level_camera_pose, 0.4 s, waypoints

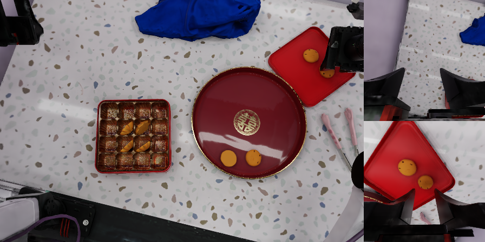R 412 692 302, 2 94 35, 100 1 -9, 50. L -336 515 309, 1 71 70, 100 0 -1, 89. Camera 735, 1 98 21, 100 -1 0
R603673326502594535600501491050 L416629327501571570600500499089

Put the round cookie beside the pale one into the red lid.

R575659295509597523590501457058
